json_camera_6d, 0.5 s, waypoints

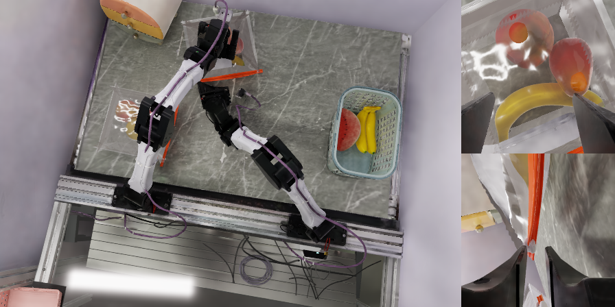R -102 -241 1400, -22 -83 51, 8 51 86, 21. L -39 -383 1373, 18 -58 80, 97 25 -4, 82. Camera 1371, 0 -20 -98
{"right": {"position": [-0.102, -0.241, 1.400], "rotation": [0.971, -0.235, 0.044, 0.083, 0.506, 0.858], "gripper": 0.021}, "left": {"position": [-0.039, -0.383, 1.373], "rotation": [0.173, -0.777, -0.605, 0.968, 0.247, -0.041], "gripper": 0.082}}

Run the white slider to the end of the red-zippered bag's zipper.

{"right": {"position": [-0.100, -0.240, 1.400], "rotation": [0.978, -0.205, 0.045, 0.069, 0.517, 0.853], "gripper": 0.020}, "left": {"position": [-0.043, -0.376, 1.388], "rotation": [0.180, -0.805, -0.566, 0.965, 0.256, -0.057], "gripper": 0.084}}
